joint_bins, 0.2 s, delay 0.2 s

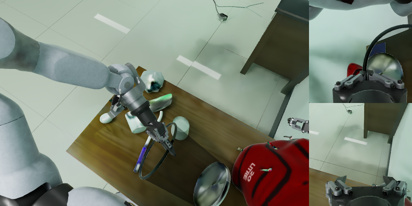R joints -105 -46 56 83 125 -34 -6, 662 -322 273, 56 17 -81, 28 -96 -1, 90. L joints 96 57 -41 -116 22 -44 -44, 303 3 309, -25 -87 -44, 0 45 -89, 4. Camera 132 -36 980, 38 25 -89, 55 -83 0

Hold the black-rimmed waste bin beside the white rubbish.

128 128 128 128 128 128 128 255 128 128 128 128 128 128 127 0
